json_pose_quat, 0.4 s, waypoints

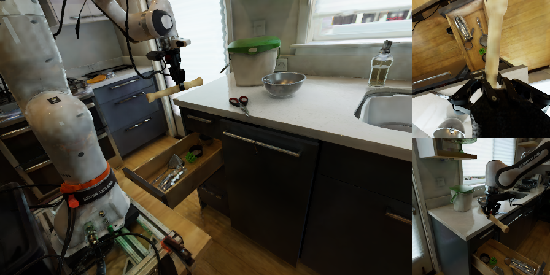R 522 172 104, 3 -3 -100, 33 94 -2, 36. Camera -81 -571 368, 60 62 -50, 66 -74 -13
{"arm": {"position": [0.522, 0.172, 0.104], "rotation": [0.016, 0.166, 0.986, -0.015], "gripper": 0.036}}

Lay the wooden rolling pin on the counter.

{"arm": {"position": [0.586, 0.185, 0.104], "rotation": [0.000, 0.148, 0.989, -0.008], "gripper": 0.000}}
